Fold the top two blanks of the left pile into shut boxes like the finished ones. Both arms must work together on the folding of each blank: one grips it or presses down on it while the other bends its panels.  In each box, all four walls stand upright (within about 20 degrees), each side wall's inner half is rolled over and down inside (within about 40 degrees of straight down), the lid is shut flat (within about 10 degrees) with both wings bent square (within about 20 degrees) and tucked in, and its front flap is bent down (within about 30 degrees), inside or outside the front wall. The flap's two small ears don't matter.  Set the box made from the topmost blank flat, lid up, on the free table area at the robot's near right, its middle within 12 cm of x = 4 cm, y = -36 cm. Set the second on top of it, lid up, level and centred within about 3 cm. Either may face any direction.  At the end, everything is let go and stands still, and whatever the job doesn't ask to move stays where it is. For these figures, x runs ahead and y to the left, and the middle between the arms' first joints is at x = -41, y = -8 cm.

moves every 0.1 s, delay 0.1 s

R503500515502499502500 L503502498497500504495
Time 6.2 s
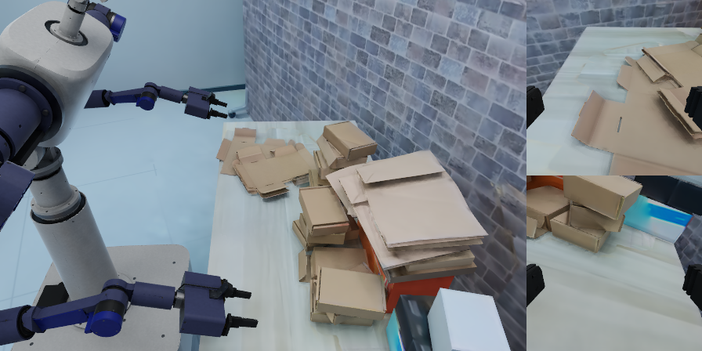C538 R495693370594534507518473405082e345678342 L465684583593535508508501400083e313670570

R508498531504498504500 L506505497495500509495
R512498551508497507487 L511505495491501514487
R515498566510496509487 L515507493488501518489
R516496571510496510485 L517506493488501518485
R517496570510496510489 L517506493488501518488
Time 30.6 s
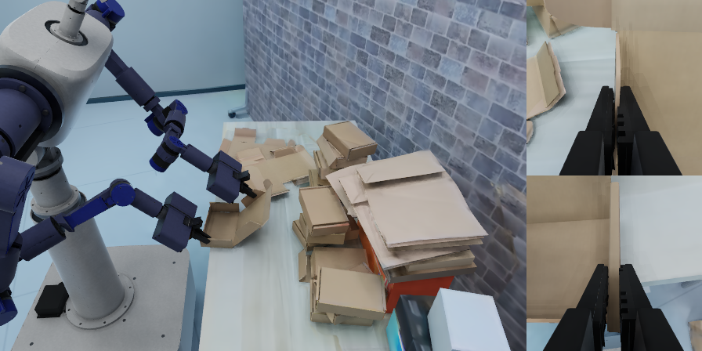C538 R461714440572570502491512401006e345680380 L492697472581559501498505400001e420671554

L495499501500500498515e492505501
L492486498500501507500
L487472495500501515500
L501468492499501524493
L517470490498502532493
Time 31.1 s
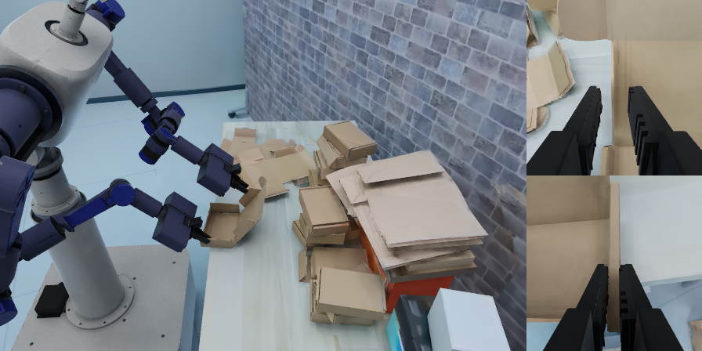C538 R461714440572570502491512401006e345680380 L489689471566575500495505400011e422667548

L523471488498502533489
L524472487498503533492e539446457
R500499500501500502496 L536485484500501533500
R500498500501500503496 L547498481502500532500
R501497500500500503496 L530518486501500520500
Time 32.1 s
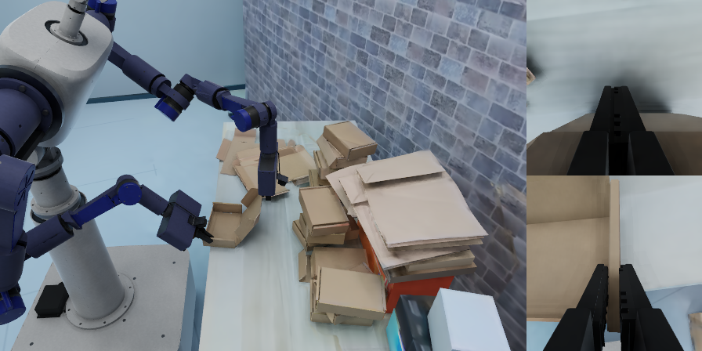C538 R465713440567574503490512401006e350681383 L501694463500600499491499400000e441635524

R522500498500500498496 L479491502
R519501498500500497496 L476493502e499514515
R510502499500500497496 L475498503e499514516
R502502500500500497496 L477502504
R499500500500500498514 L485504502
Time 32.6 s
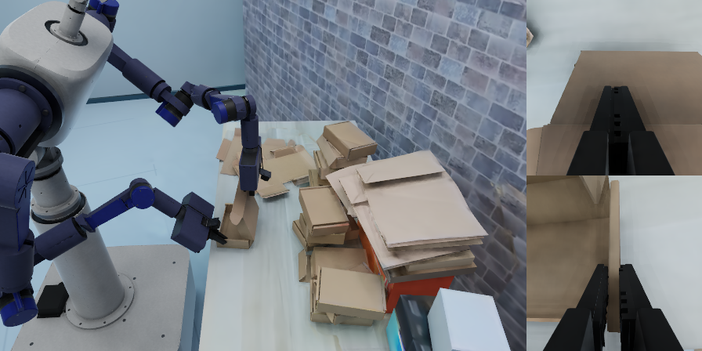C538 R473713439572570502491513401006e355683384 L490690464501600499491499400000e439643530

R500498500500500500514 L494503501
R490489501500500501510 L495502501
R480479502 L494502501e503500507
R459481509493500501510 L487508501e500506510
R441485516486500501509 L482513502
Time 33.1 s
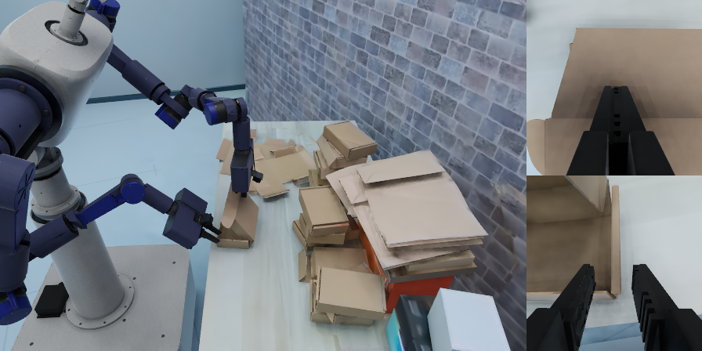C538 R463708440571570498490507401027e349680386 L486692465501600499491499400000e437648533

R455492523492499501513e466479522 L482518503
R474498525499499501510e481485518 L483521502
R488499514 L488524501
R497500504 L492525501
L496524501
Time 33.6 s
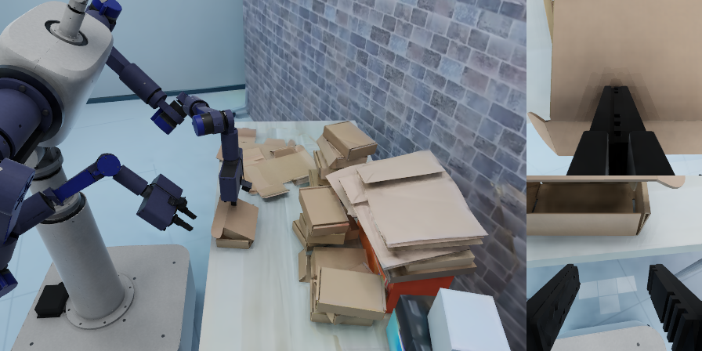C538 R449705449571570494491500400040e338673392 L478702465500600499491499400000e433654536

L500522500
L502516501e502499503
L502511501e504498503
R503500503 L501506501
R505500507 L500502500
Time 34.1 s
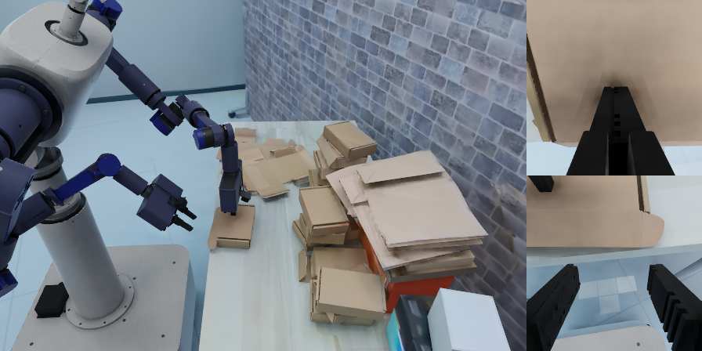C538 R449706449570571494491500400040e339673394 L477712465500600499491499400000e432657539

R507500512500500500508 L513492498493500501500
R510501516500500500508 L526482496486500502500
R511501517500500500508 L537488495477500502500
R511501517500500500505 L543496493470500502500
R511500517500500500507 L534511497472499503500
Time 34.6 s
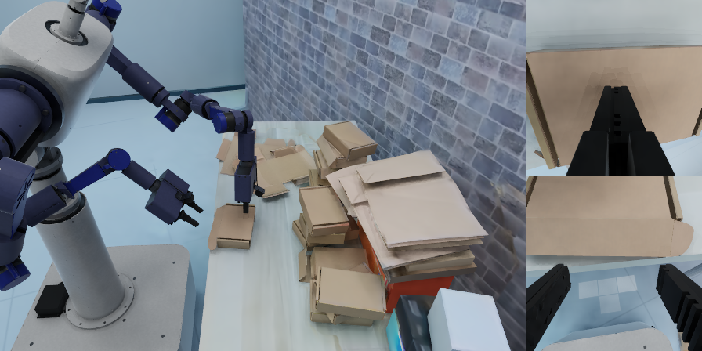C538 R454707457570571494491500400052e343673401 L493707462497594466490466406000e433658546

R511500517500500500505 L523524499475499503500
R508500514500501500505 L507525500484498502500
R506500510 L495521501493498501500
R503500505 L494512500497500501500
L498503501
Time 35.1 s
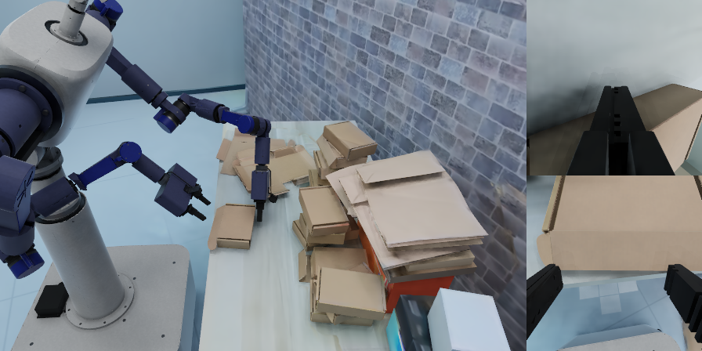C538 R458707464570571493491500400060e348672407 L496717462495582443493443418000e429664553

hold
hold
hold
R511509506 L499500500
R521517512500499500500 L498500499
R517519507 L497500499
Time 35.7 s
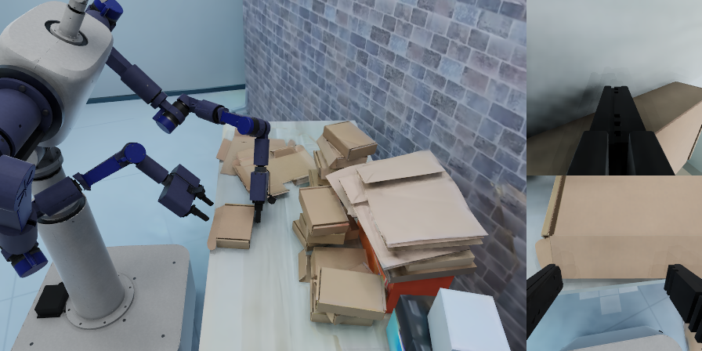C538 R462711466570571493491499400060e350673408 L496717462495582443493442419000e429665553

R509520501 L496500499
R503514500 L496501499
R500508499 L497501499
R503503499e507504495
R506501499e508505496
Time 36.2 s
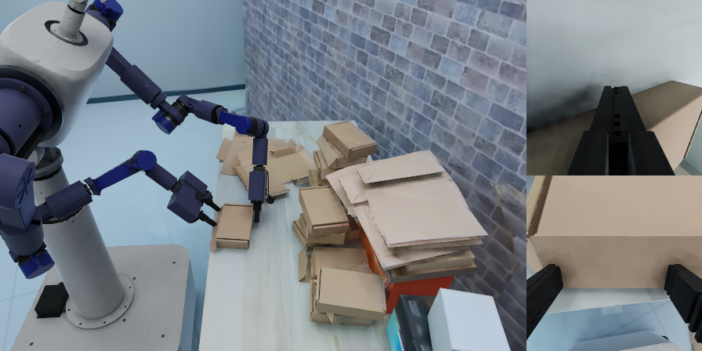C538 R465717466570571494491500400060e354674408 L495716461495581442493442419000e428665554

R507500500 L498500500
R506500500 L497500501
R504500499 L497500501
L497500500
R501496499 L498497500
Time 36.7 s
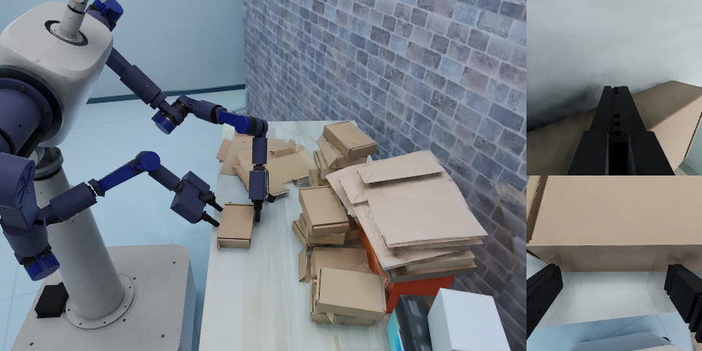C538 R466717467570571494491500400060e356675408 L496716462497581442493442419000e428666554

R501492499 L498493500
R500490497 L498491497
R500488494 L498489494
R500493495e502503495 L498493497
R501499498e503503496 L498499499
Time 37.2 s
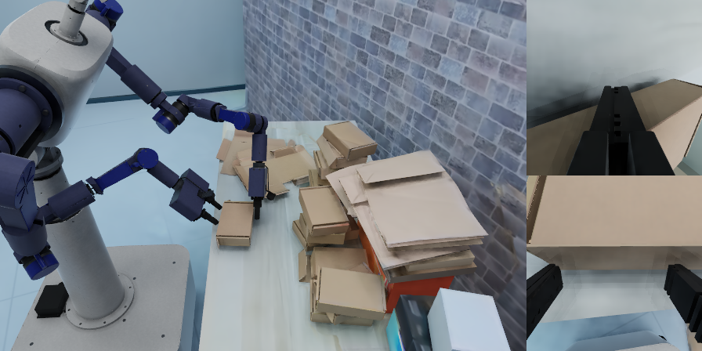C538 R466713465569572494492500400060e356675407 L496712461497582442493442419000e428665554

hold
hold
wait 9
R501499489500497500500 L498500493500498500500
R501499478500494500500 L499500485500496500500
R501500460501490500500 L499501471500491500500
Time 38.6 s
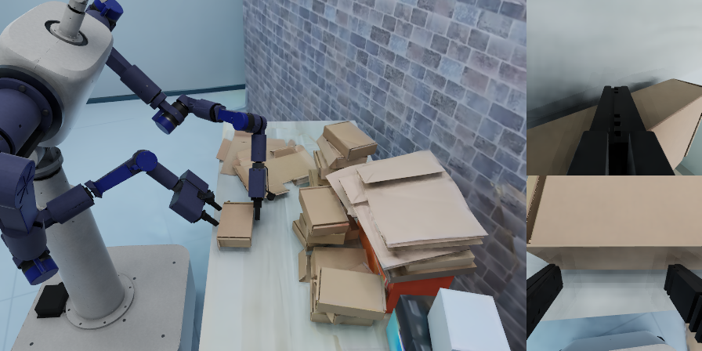C538 R466713462569572497495500400060e356677402 L496712458498582442495442419000e428665552

R502500446500487499500 L498501460500486501500
R502501440499486499500 L497500456500486500500
R502501441500485500500 L497500455500486500500
R503501439500485499500 L496500455500486500500
R504499438499485499500e518492400 L496500454500486500500
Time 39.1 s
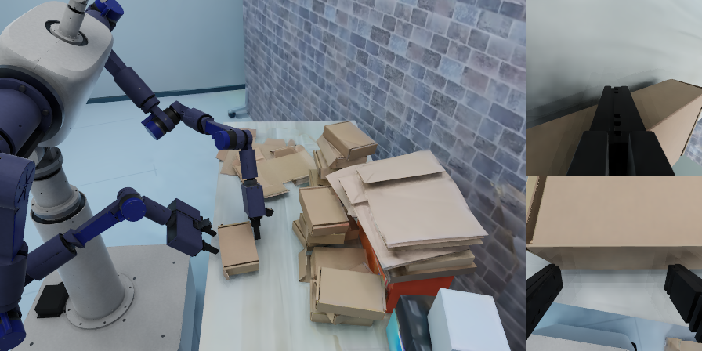C538 R467714431567572518524502403060e358682359 L497712435515582444520442421000e423663536

R505499438499485499500e524478395 L496499453500486500500
R506500439500485499500 L496499453500486500500
R505504452499488499500 L496502463500490500500
R505507466498492499500 L496506473500494500500e502485483
R504509482499497500500 L498510486e505490494
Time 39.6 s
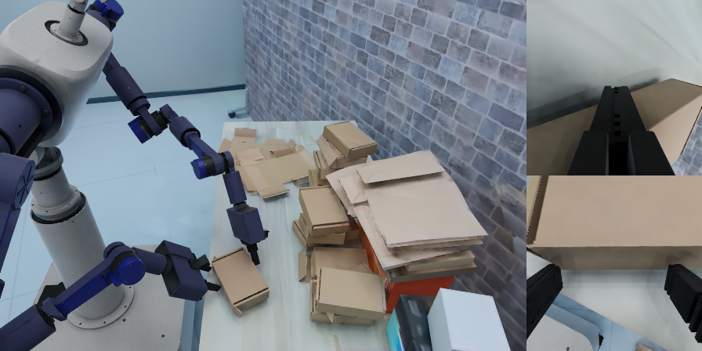C538 R468716404561572533547501412060e369670314 L496714415528582449538442428000e420657521

R503509494 L500509494
R498504497 L502506500
R494500495 L505500502
R492497494 L506497503e511495507
R491494495 L509493504e514494509
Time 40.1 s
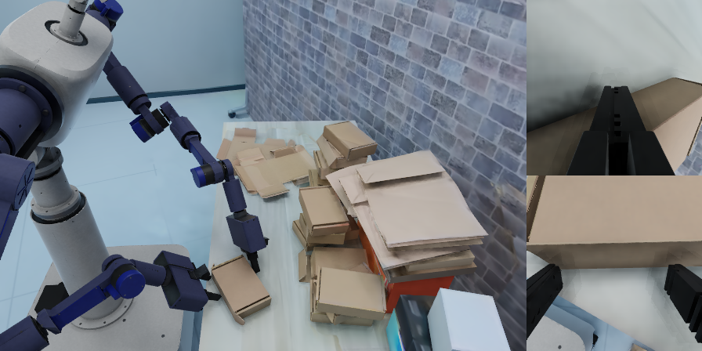C538 R468716401562571533546500411061e369665308 L496716413526582449538443428000e422654519

R495496497 L507495504
L501499501
hold
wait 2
R501490504 L500485505
R503481507 L500471510
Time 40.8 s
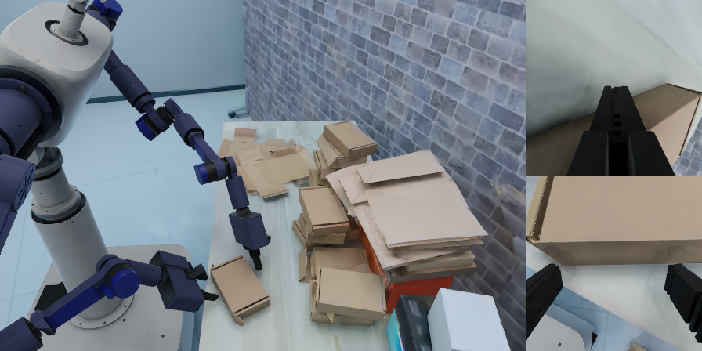C538 R466714400562572532546500411060e370665308 L497712415526582449538442428000e425654525

R506468512 L499462526500500500514
R508459516 L497457541500501500505
R515469529503500500495 L497477558e504524554
R520483538506501501495 L496497568499500499500e494530559
R521492543507501503493 L495506572499501500505
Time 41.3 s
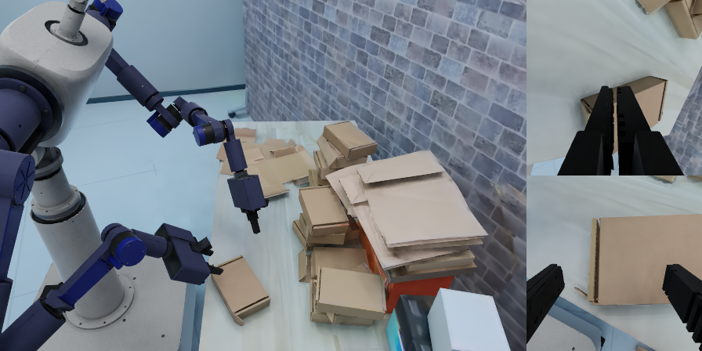C538 R472699413562570535545505411057e380673319 L496697439526581447536441428002e427662545

R522498544507501503495 L493505571500501500505
R523499544507501503493 L494505572500500500505
R522500544507501503494 L494505571500501500505
R522499545507501502492 L494504571500501500505e474516545
R522500545506501503494 L494503570e471514541
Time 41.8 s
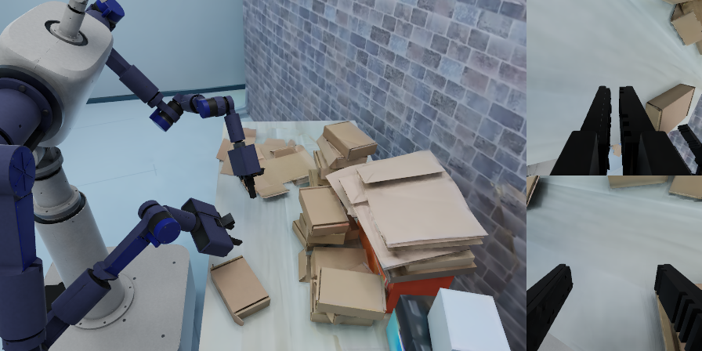C538 R484699436558569543543519411045e390684344 L493698478526580446534441427006e418673574

R522500544506501503492 L493504569499500500500
R522499544507501502494 L493504570
R521500544507501503492 L493504572500500501500
R522499544507501503494e513500545 L493503571500501500500
R522499544507501503492e512498544 L494502570499501500506e471498537
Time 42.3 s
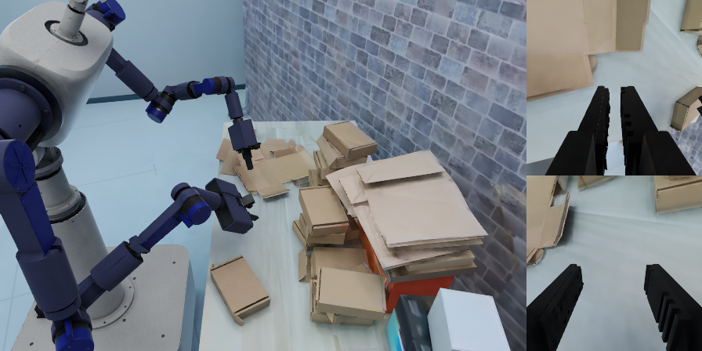C538 R496700460555567550539532414035e399686367 L489699515525580445532439427006e404675598

R521500544507501503494 L494503570499501500506e471497533
R522499544506501503492 L493503570
R522499544506501503494 L493502570
R522499544507501502492 L493503570500500501500
R522500544507501503494 L493504570499501501500
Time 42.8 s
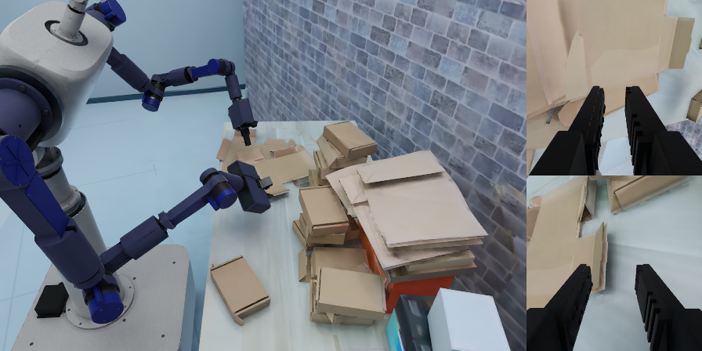C538 R508701483553563557536544418022e407683387 L486700553524579443530438427012e391672615

R516503538506501503494 L498514544
R512506532504501501500 L503524518
R505509519 L504521500e498507490
R499509509 L504515492e501508488
R499506504 L502507493
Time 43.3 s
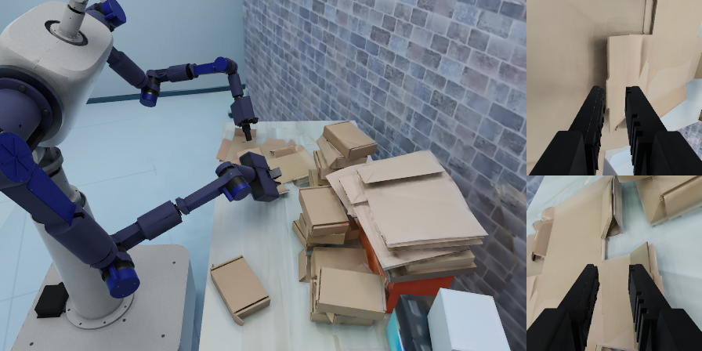C538 R513704497552561560533550420017e411679397 L487708565524578443531438428012e386670620

L500502499
hold
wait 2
L502509496
L504518492
L503516491
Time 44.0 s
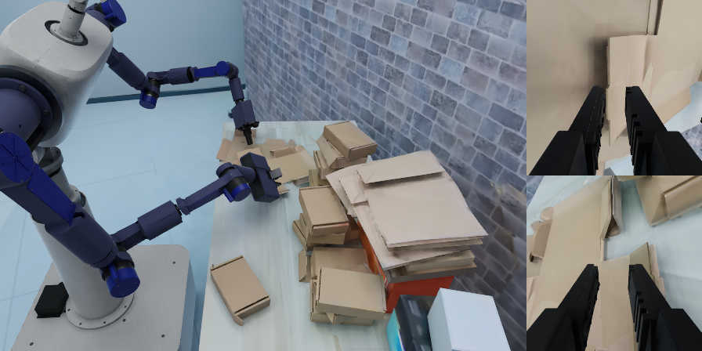C538 R514704497552561560533550420017e411679397 L488713562524578443531438428012e386672618

L503512491
L503505493
L502498495
L502492496
L502489495
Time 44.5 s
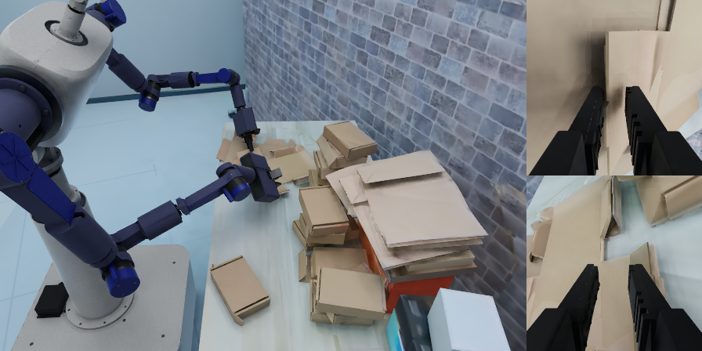C538 R514704497552561560533550420017e411679397 L489715559523578443531438428012e387673615

L502489494
L503490494
L502498497500500499495
L500506500500500499495
L499505500500500500492
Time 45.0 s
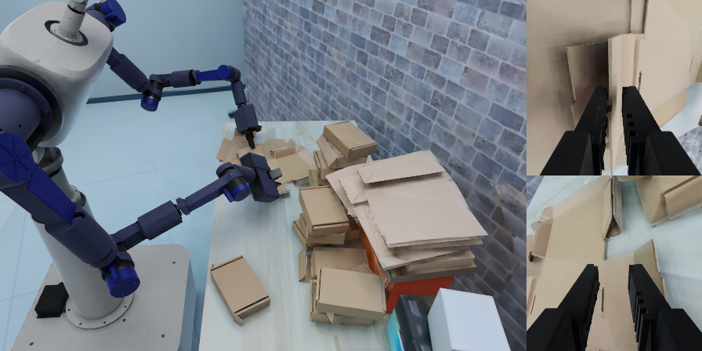C538 R514704497552561560533550420017e411679398 L491712557524578443530438428005e389673615

L499502500500500500495
R498505503 L497491506
R497511506 L495481512
R497512506 L493483519
R497512506 L491488523
